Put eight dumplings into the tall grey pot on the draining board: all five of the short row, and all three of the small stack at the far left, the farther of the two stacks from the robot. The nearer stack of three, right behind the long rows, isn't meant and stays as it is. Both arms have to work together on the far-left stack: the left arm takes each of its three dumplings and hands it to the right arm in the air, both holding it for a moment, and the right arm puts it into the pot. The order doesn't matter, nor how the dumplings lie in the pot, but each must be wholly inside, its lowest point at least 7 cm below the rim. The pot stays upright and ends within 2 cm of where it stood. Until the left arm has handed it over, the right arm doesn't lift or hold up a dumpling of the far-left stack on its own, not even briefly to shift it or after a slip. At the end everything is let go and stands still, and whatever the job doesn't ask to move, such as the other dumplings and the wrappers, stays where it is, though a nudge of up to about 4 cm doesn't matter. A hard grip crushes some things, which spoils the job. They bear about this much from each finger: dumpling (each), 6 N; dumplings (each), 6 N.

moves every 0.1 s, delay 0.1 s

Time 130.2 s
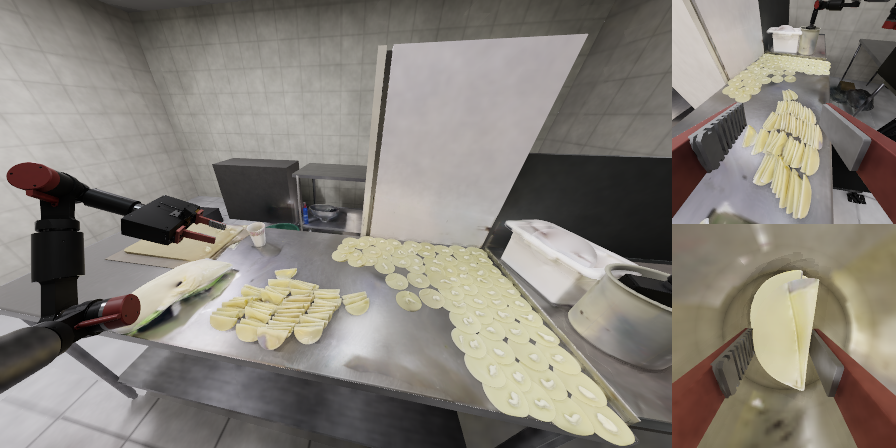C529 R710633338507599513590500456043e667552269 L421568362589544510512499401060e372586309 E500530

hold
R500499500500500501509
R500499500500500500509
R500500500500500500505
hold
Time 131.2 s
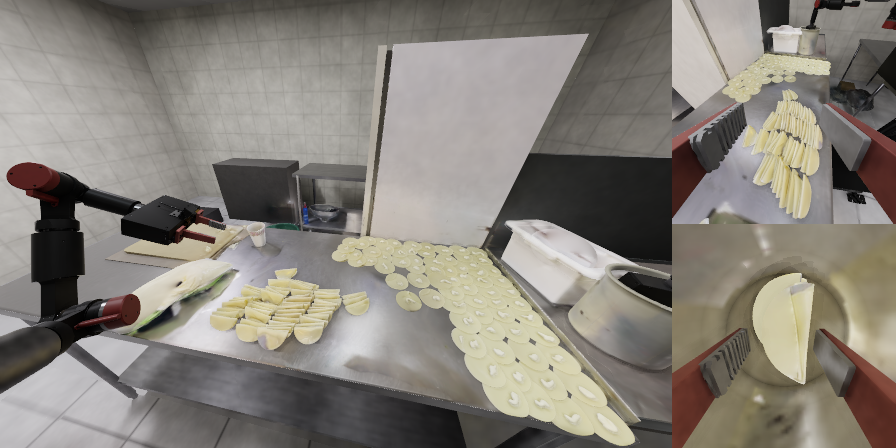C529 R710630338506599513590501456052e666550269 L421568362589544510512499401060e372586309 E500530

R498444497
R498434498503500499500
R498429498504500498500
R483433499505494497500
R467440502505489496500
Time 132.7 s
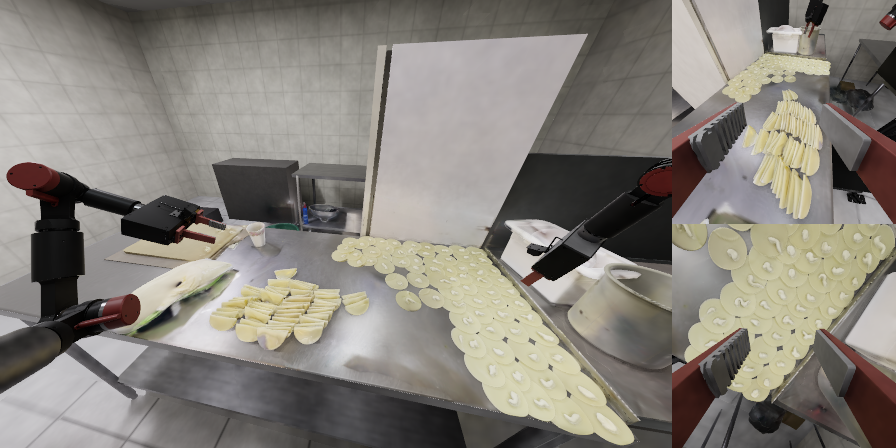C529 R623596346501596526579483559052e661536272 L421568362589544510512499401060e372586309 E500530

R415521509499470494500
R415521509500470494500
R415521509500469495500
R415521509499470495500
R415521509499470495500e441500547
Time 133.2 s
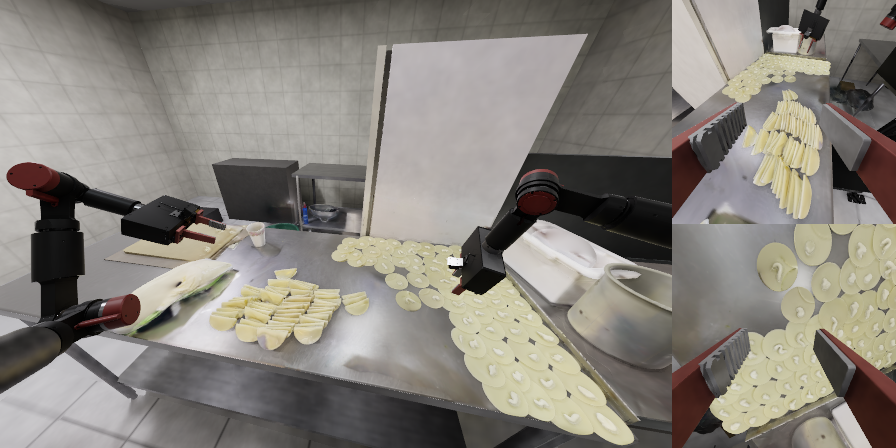C529 R578608351497597524533478592052e641535297 L421568362589544510512499401060e372586309 E500530

R415521508500470495500e436503542
R415521508500470495500
R414522508500470495500
R421522507500472496500
R429522506499474496500
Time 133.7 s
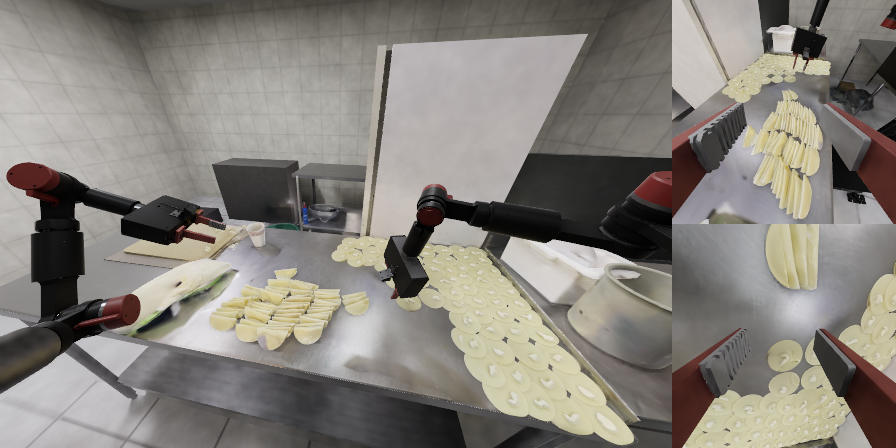C529 R534619356492597521477478595052e609540315 L421568362589544511512499401060e372586308 E500530

R452529503499484497500
R471535500500492499500
R488529501500497499500
R496519500
R499509500
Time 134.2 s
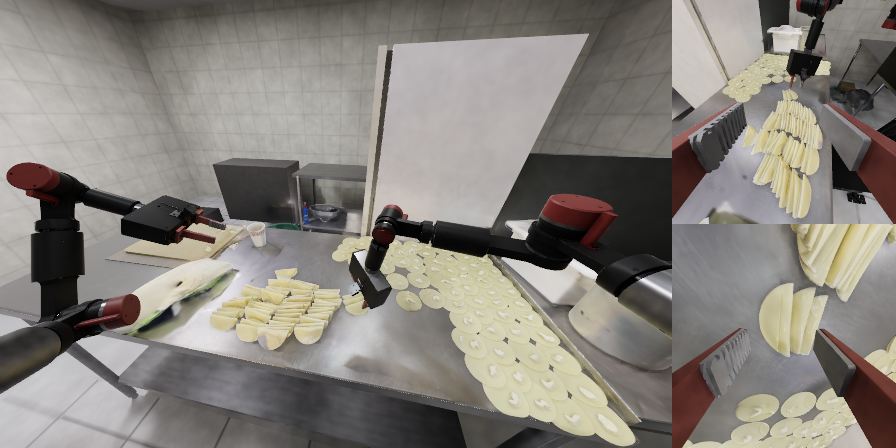C529 R520632357492598519461479590053e592548319 L421568362589544511512499401060e372586309 E500530

R500502500
hold
hold
R500509501
R500519502501500501500
R500519501
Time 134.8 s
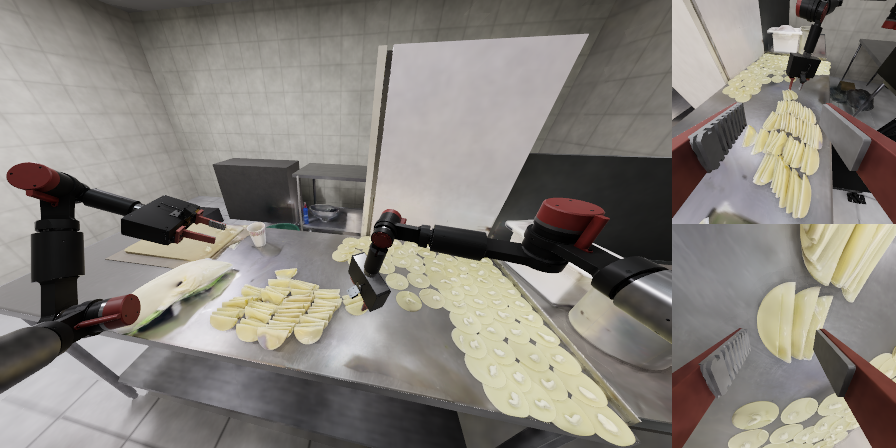C529 R519637358491598520461478589053e592551319 L421568362589544511512499401060e372586309 E500530

R500517500
R501513500
R501511499
R502506496499500499500
R503502494
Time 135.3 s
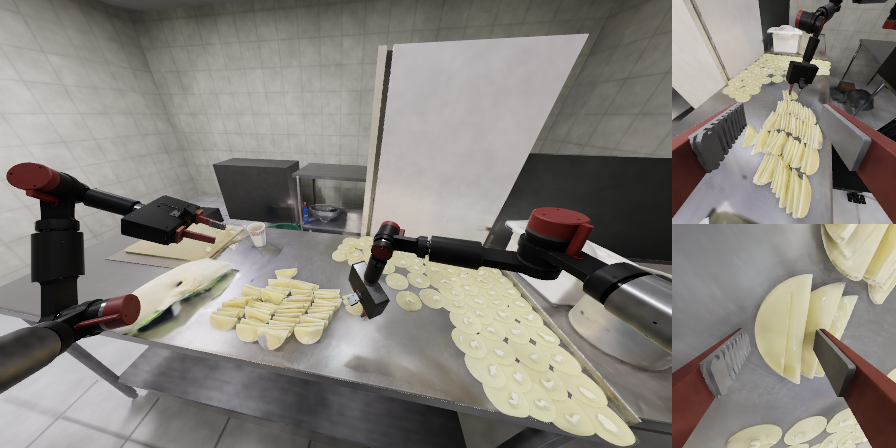C529 R520643357491598520461478589053e592555319 L421568362589544511512499401060e372586309 E500530

R504501491495499498500
R505503488492500497500
R505503489491501496500
R504503490491500496500
R502503492493500497500
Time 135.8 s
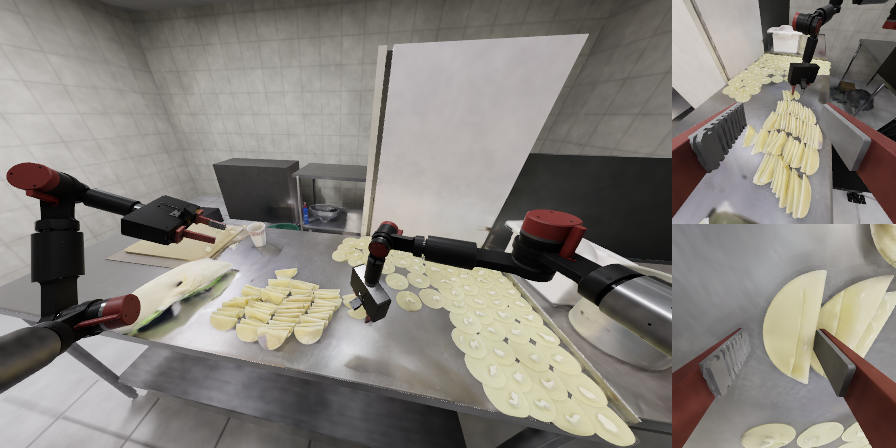C529 R523644352497600509460490591053e590556319 L421568362589544511512499401060e372586309 E500530

R501503494495500498500
R503501492
R504500490
R505500490
R505500490
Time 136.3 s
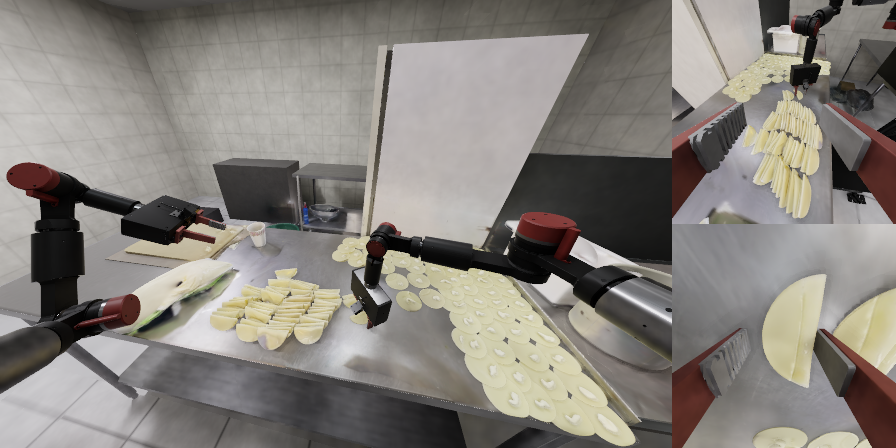C529 R524645348499600503460497591053e589557319 L421568362589544511512499401060e372586309 E500530

R503498495
R501495499
R498496504
R496498508
R498499505
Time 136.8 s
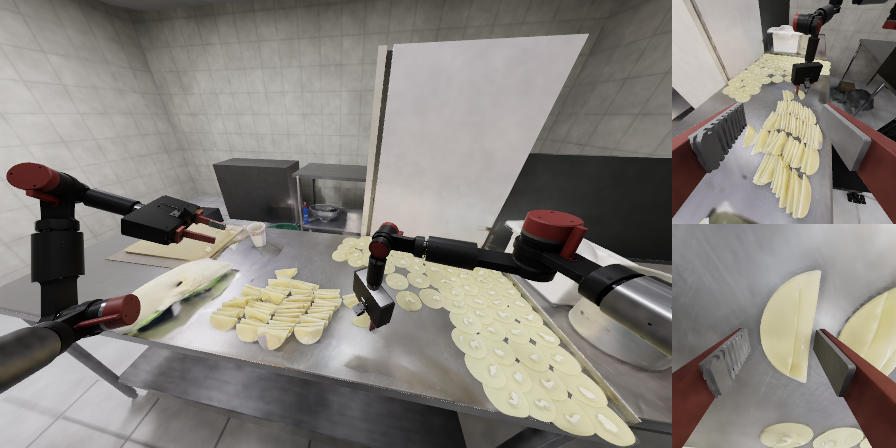C529 R524644347499600503460497592053e590556319 L421568362589544511512499401060e372586309 E500530

hold
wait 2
R499501499
R500502498
R500504498499501500495
R500504498500502500495
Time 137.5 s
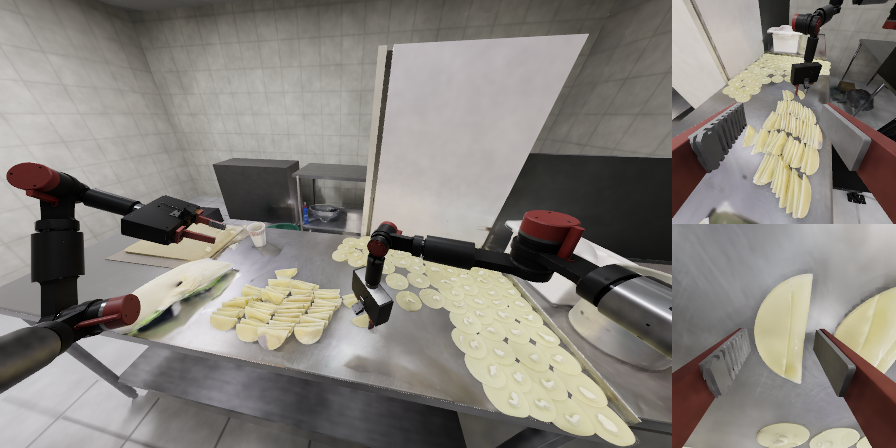C529 R524644347499600502460497592052e589556319 L421568362589544511512499401060e372586309 E500530

R500503499
R500502500
R500501500500500500491
R500500500500500500491
R500500500500500500495
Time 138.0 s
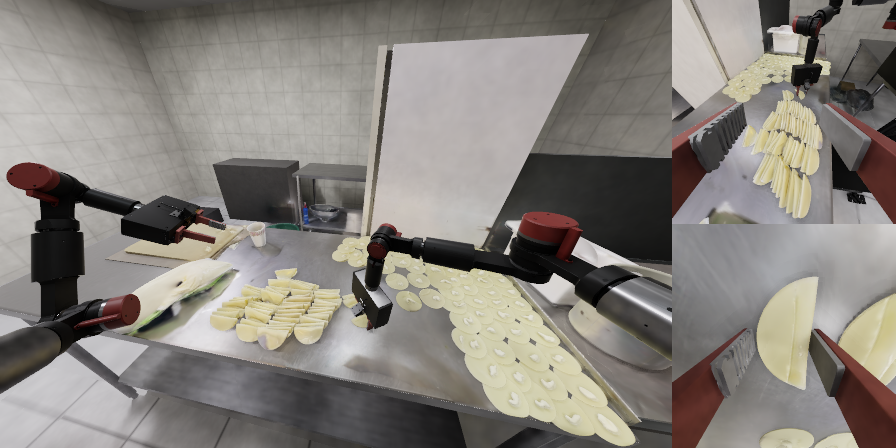C529 R524645346499600502461497592043e589557319 L421568362589544511512499401060e372586309 E500530

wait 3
R499499500
R500499500
R500498501
hold
R500497499
R500495500
R500497500
hold
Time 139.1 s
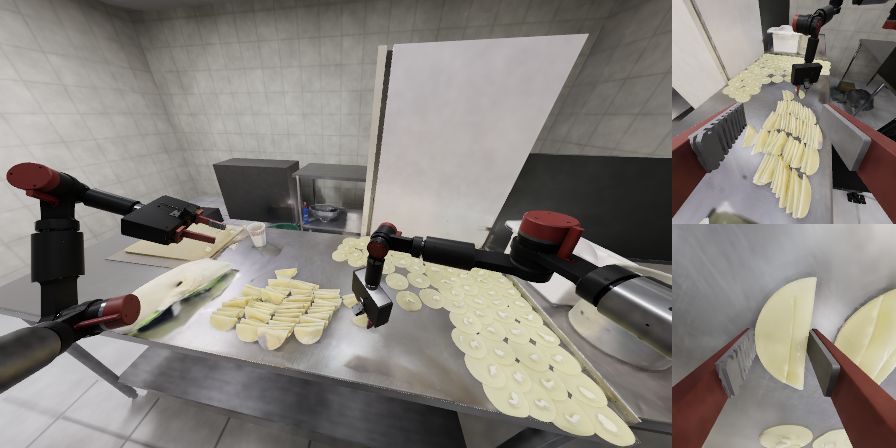C529 R524645347499600503461497592041e589556319 L421568362589544511512499401060e372586309 E500530

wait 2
R500489500
R500479500
R507466500
R513457499
R535458499501513501500
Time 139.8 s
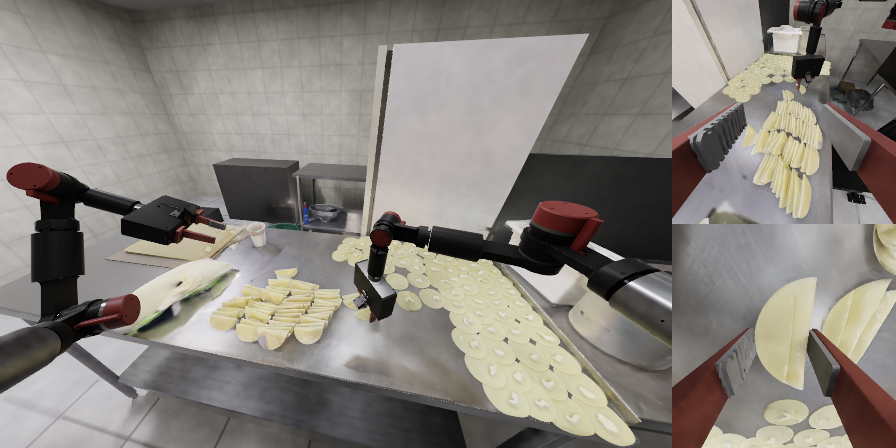C529 R526634347499600503461497592041e594550318 L421568362589544511512499401060e372586309 E500530

R556463498502525502500
R572469498502529503500
R581473496502530503500
R585474496503530503500
R584475497503530503500
